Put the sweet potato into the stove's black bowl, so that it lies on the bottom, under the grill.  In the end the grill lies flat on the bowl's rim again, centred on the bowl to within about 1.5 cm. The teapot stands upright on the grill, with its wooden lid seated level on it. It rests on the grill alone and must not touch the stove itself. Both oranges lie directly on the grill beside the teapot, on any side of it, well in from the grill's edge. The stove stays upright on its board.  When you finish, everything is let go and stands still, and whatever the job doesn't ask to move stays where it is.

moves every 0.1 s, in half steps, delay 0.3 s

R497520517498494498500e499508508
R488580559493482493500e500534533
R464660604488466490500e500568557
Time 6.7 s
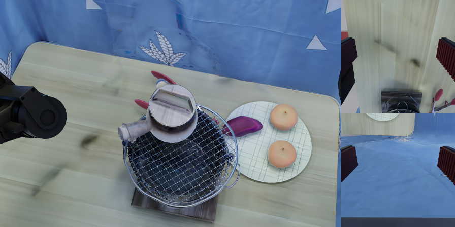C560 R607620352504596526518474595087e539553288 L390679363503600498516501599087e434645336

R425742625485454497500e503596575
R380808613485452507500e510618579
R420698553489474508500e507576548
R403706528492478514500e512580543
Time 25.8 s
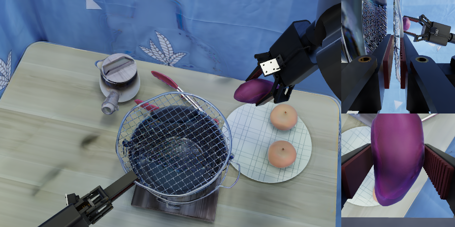C560 R549698379472595512469480593055e544570306 L472700332574500567499400501007e357658223

L477498506
hold
hold
hold
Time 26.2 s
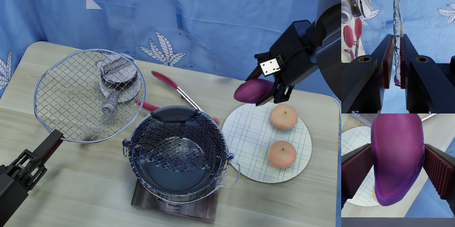C560 R549698379472595512469480593055e544570306 L437694350555501584500400501007e355649216

hold
R438504471500480500490e478494482
R312514396500436500490e432482437
R232520325500404502490e403478402
R334512380498440502490e439488436
R410508421498466500490e466494459
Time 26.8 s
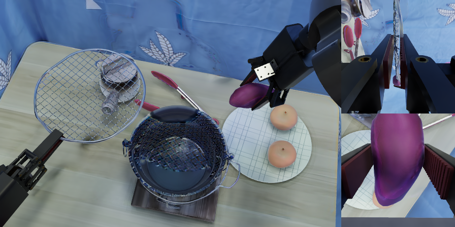C560 R539699374472596508457480588055e541570303 L437694350555501584500400501007e355649216

R458506459502480498490e482496477
R478502482500494500490
hold
hold
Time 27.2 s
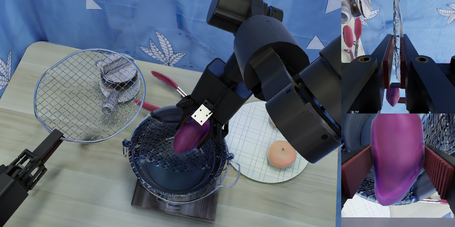C560 R507702350470595495425480563055e530567291 L437694350555501584500400501007e355649216

hold
R500512500
R498524500
R498528498
R498518498e520490521
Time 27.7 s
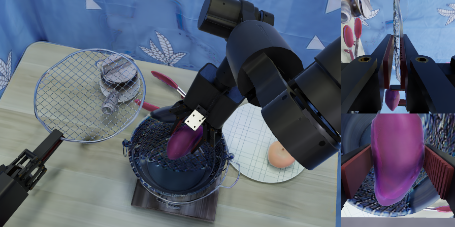C560 R506702349470595495424480562055e529567290 L437694350555501584500400501007e355649216

R498520498e527486526
R496524499
R497528496
R500518498
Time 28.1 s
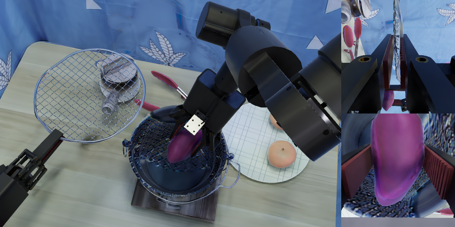C560 R506707349471595495424480562055e530568293 L437694350555501584500400501007e355649216

R498518500e518498519
R496526499e521500525
R496528499
R498518498
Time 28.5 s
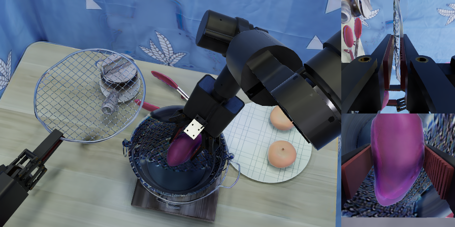C560 R505711349471595495424480562055e532569296 L437694350555501584500400501007e355649216

R498518498
R498526498
R498530498e516510521
R498520498e520502521
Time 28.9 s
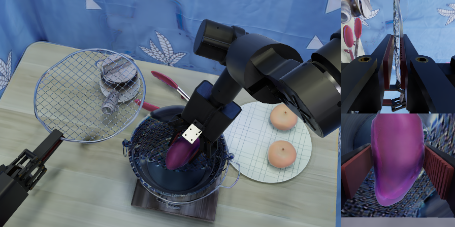C560 R505716349470595495424480562055e535570299 L437694350555501584500400501007e355649216

R498518498
R498524498
R498528498
R498520498
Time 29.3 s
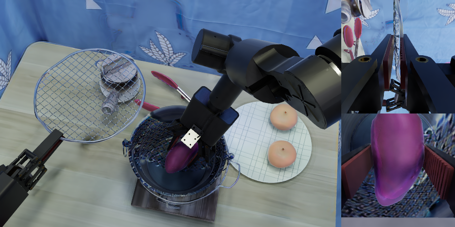C560 R504721349470595495424480562055e536573302 L437694350555501584500400501007e355649216

R498520498e515508516
R498524498e516510519
R497528496
R498520498
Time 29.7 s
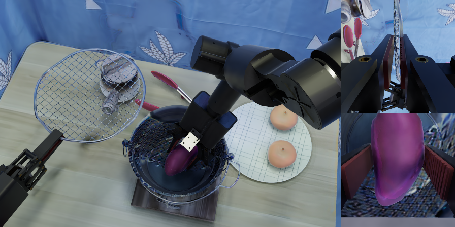C560 R504725349471595495424480562055e537576304 L437694350555501584500400501007e355649216

R500512500
R500510498
R500504500500500500516e510500508
R500502500500500500516e510498508
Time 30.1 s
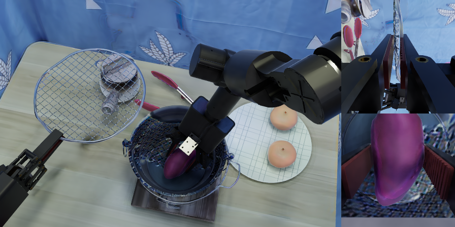C560 R503730349470595495424480562055e539578306 L437694350555501584500400501007e355649216

R500500500500500500514
R500500500500500500506
hold
hold
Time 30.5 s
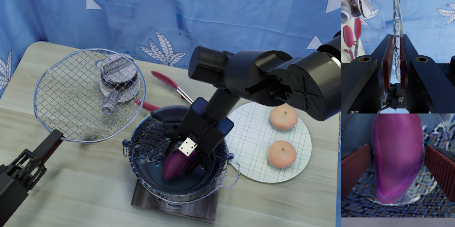C560 R503731348470595495424480562066e539578307 L437694350555501584500400501007e355649216

hold
R504482501
R511466502
R521434504
R527406505
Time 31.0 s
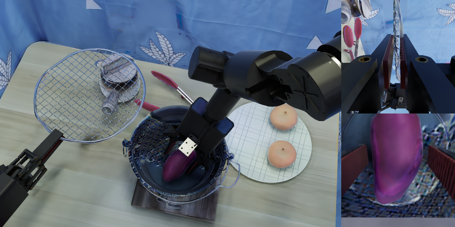C560 R503730348470595495424480562069e540577307 L437694350555501584500400501007e355649216

R530396511500500500517
R531396513500500500517
R540408531502500500513e537440489
R548420550e543460502
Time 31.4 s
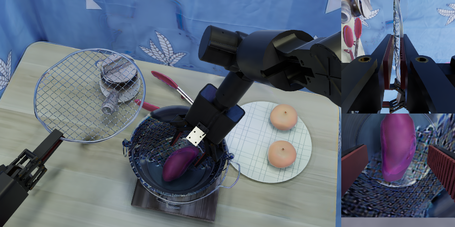C560 R508716349470595495424480562071e543567305 L437694350555501584500400501007e355649216

R554428561
R557434567
R536464540
R510490512
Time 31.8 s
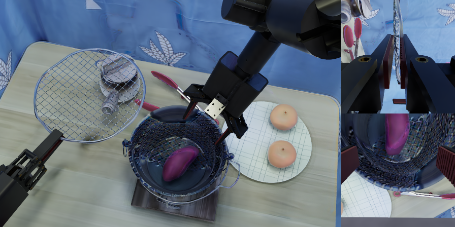C560 R518696357471595495424480561085e550556303 L437694350555501584500400501007e355649216

hold
hold
hold
R525524504496512503500e515510516
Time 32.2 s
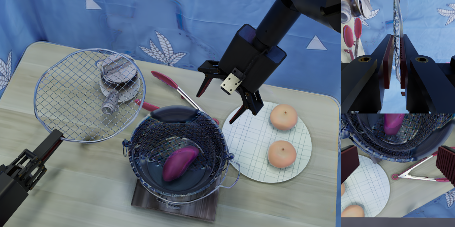C560 R523691363471596496424480561085e554555305 L437694350555501584500400501007e355649216

R590582512491542506500e551536548
R675646511485574505500e591566577
R741678486482592499500e615586583
R753668458482588491500e611584565
R684612452486560490500e578560539
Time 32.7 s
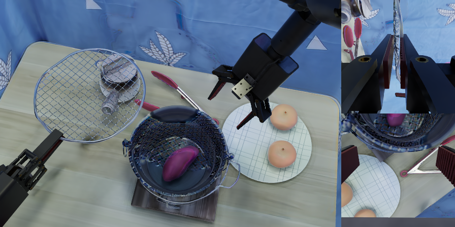C560 R534702365467594498439480577085e561559310 L437694350555501584500400501007e355649216

R580546473493524495500e535526514
R515508495
hold
hold
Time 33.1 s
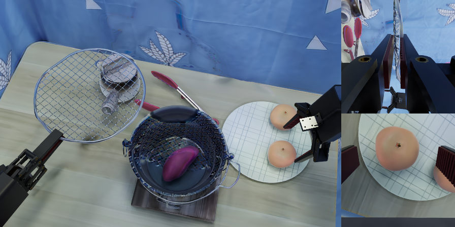C560 R576730359472596504484492598085e579573322 L437694350555501584500400501007e355649216

hold
L557520479500510500493e506518513
L681556422498536498493e514554542
L764572366500558498493e520578567
L715552375502550500493e519564560
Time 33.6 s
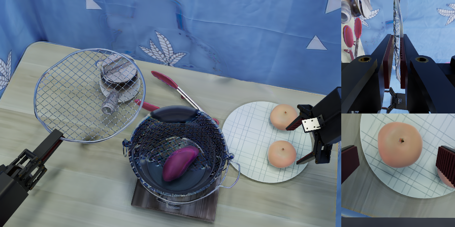C560 R577730358472596504485492599085e580573322 L438694350556501583500400501007e355650217

L595518442502522500493e511528528
L520502488
hold
hold
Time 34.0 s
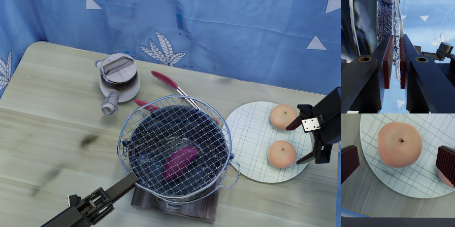C560 R577730358472596504485492599085e580573322 L479705328579500562500400501007e358661226

hold
L500500500500500500532
L498500500500500500532
L500500500500500500527
L500500500500500500509
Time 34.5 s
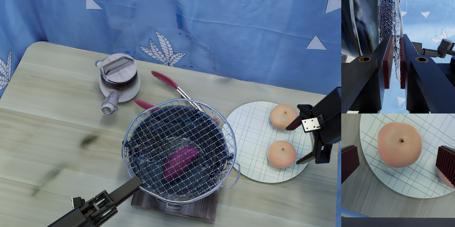C560 R577730358472596504485492599085e580573322 L481706327579500561500400501009e359662226

hold
hold
hold
hold
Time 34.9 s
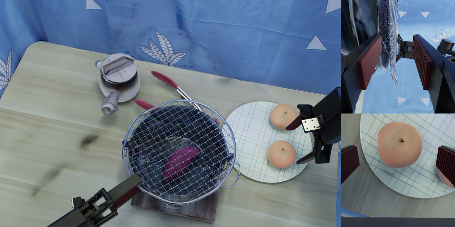C560 R577730358472596504485492599085e580573322 L481706327579500561499400501038e358661226

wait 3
L483498497e494490491
L443494486501500504500e482462467
L399492468500500510500e471428440
L375494448497504515500e468400427
L376498435493508520500e475390427
L395502436494508521500e483398442
L433504453495506515500e492432465
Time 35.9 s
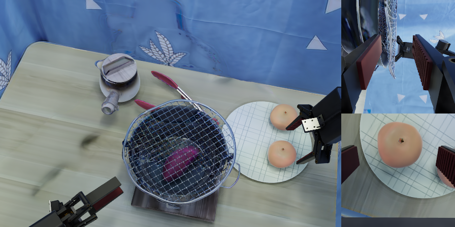C560 R577730358472596504485492599085e580573322 L467703323580503561502400502038e355652219

L472504479497502507500e497472486
L495502495
hold
hold
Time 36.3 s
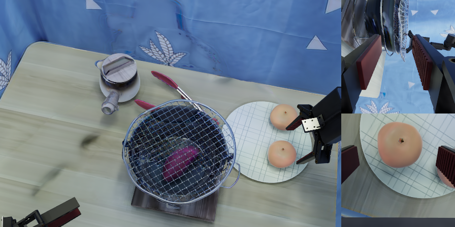C560 R577730358472596504485492599085e580573322 L448704312581515557514401506038e352635208

hold
L502500500502502500500e497506505
L511500502504508499500e494520513
L523502504506516497500e492540524
L531506504508524497500e491560538
L536512510510530498500e491574552
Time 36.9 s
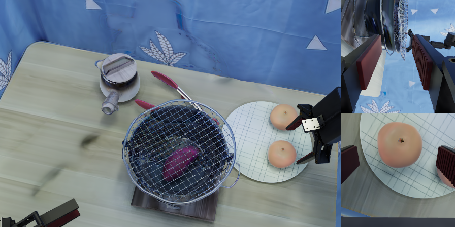C560 R577730358472596504485492599085e580573322 L449703312582514555513401505038e351636209

L537522516513536502500e492586569
L535532526511538506500e497594584
L530542541510538510500e503596597
L521550557507536517500e512596610
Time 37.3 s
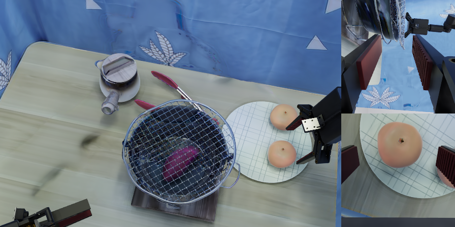C560 R577730358472596504485492599085e580573322 L455705312591510539512401499038e350648218

L511556581506530523500e520590620
L501556606505524528500e528582631
L491552630501516530500e536572640
L483540650500508533500e542558641
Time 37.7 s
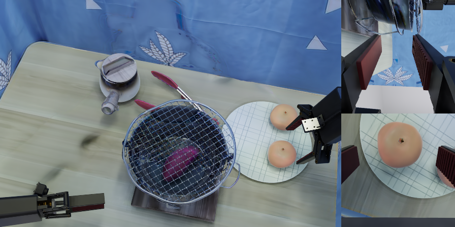C560 R577730358472596504485492599085e580573322 L460716321597519514520402493038e351667238

L478524660499500531500e548544640
L473508664499492529500e550530631
L470492658497486527500e551518623
L470480646496484523500e549508613
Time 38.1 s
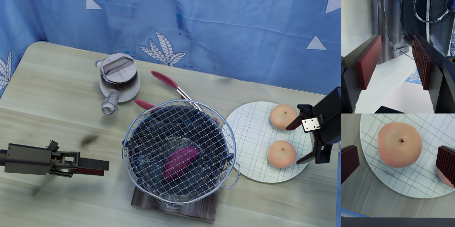C560 R577730358472596504485492599085e580573322 L457727347591541504541409493038e358680265

L474474627495484517500e544500598
L478472604496484513500e537496579
L483476576498488509500e528494556
L489484543499494506500e516496534
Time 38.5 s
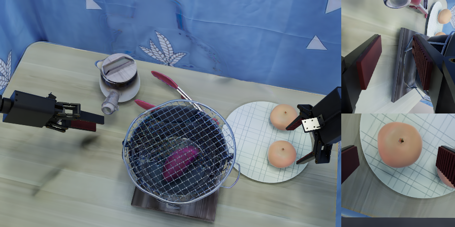C560 R577730358472596504485492599085e580573322 L450727378581558511558419503038e368684288

L497492517e506498513
L501496504
L500498500
L498500502
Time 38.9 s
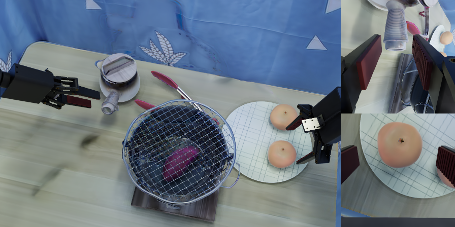C560 R577730358472596504485492599085e580573322 L447723391576563516563423509038e373683299

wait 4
R498512502
R497524505
R495528505
R496522503
R496522501
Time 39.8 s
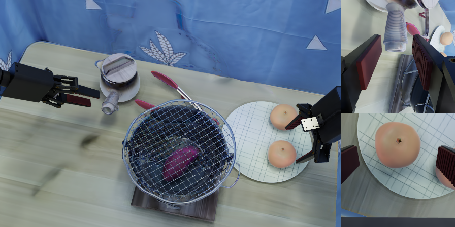C560 R576732359472596504485491598085e580574323 L447723392576563516563423509038e373683300

R494526499
R492528499
R494520501
R494520501
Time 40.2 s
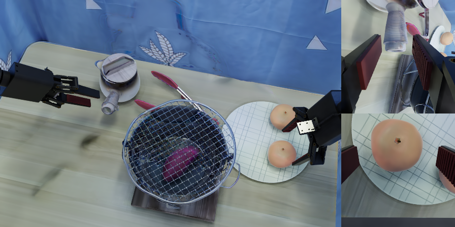C560 R575737360472596504485492598085e579579324 L447723392576563516563423509038e373683300

R492526499
R492528499
R496520499
R496512501
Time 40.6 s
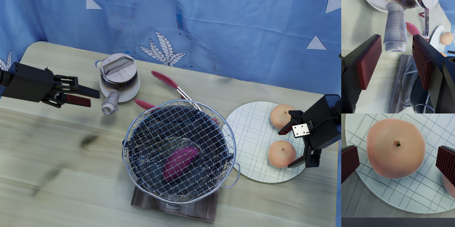C560 R574741360472596504485492598085e579583325 L447723392576563516563423509038e373683300

R498510500
R498506500500500500460
R500502498500500500460
R500500500500500500460
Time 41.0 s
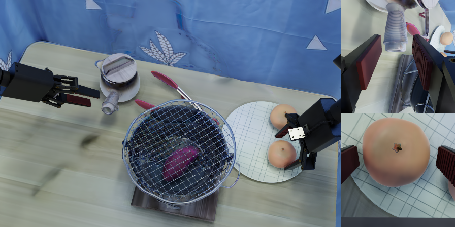C560 R573745360472596504485492598085e578586325 L447723392576563516563423509038e373683300

R500500500500500500460
R500500500500500500460
R500502500500500500460
R500482500
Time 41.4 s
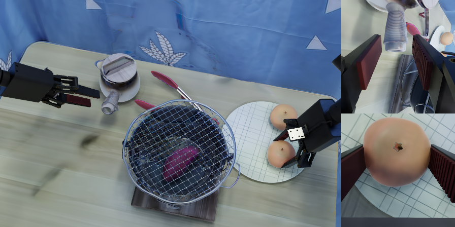C560 R573745360472596504485492598065e578587325 L447723392576563516563423509038e373683300

R502464498
R504436497
R506414499500502500490
R500404500502514500490
